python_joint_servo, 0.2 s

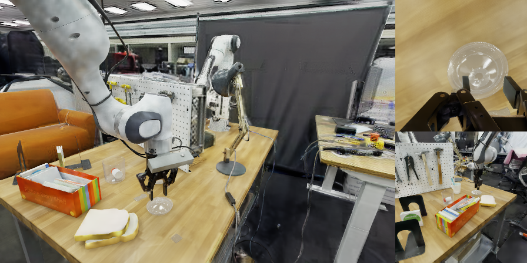R joints -12 39 4 -112 -4 150 -70, 601 -86 59, -1 0 -100, -89 46 1, 46. Camera 161 -475 481, 83 46 -31, 50 -87 4
arm.servo_j([-0.213, 0.674, 0.069, -1.952, -0.063, 2.610, -1.220])
arm.gripper.move(0.046)

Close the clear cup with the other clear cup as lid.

arm.servo_j([-0.214, 0.741, 0.067, -1.919, -0.066, 2.650, -1.223])
